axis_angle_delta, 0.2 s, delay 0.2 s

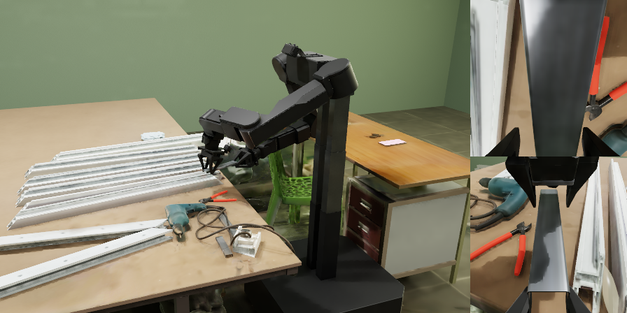R 292 -104 87, 90 38 -20, 39 -92 -1, 25. L 431 -49 101, 18 8 -98, -39 92 0, 44. Camera 947 1683 820, -32 -88 -34, -94 34 0

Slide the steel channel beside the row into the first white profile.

right position: -3.4 -1.4 -0.3; rotation: -0.52 0.60 -0.60 1.1; gripper: 0.0
left position: 0.0 -0.3 2.8; rotation: -0.64 0.16 0.75 2.4; gripper: 4.5
